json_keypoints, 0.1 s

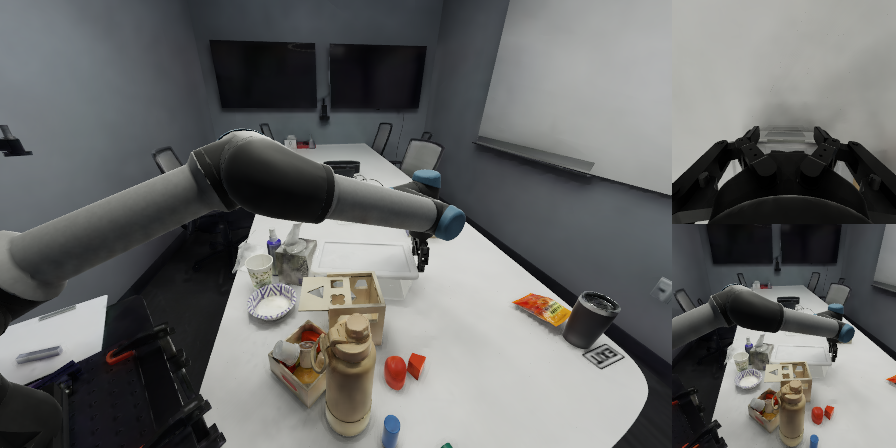R 889 -119 105, 5 -3 -100, -76 -65 -2, 85. Camera 215 -412 592, 63 63 -45, 71 -71 0
{"arm": {"points": [882.9, -115.2, 225.1, 929.2, -85.2, 106.4, 849.6, -152.9, 104.2]}}

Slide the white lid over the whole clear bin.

{"arm": {"points": [885.2, -116.7, 244.8, 931.6, -86.4, 126.2, 851.8, -154.3, 123.9]}}
